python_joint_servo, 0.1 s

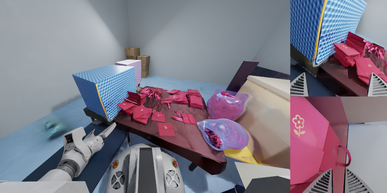R joints -150 8 34 -143 -20 -57 -24, -262 -730 201, -3 -96 -28, -1 -28 96, 23. L joints 142 -16 -10 -167 -18 32 -11, 204 253 234, 92 -2 -39, 12 -94 32, 119. Base. Camera -115 25 661, 85 -3 -53, -2 -100 2
right.servo_j([-2.612, 0.146, 0.600, -2.500, -0.354, -0.990, -0.416])
right.gripper.move(0.023)
left.servo_j([2.471, -0.287, -0.168, -2.908, -0.314, 0.554, -0.186])
left.gripper.move(0.119)
base.move(0.000, 0.000, 0.000)

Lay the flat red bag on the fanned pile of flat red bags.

right.servo_j([-2.619, 0.138, 0.569, -2.541, -0.376, -1.028, -0.416])
right.gripper.move(0.024)
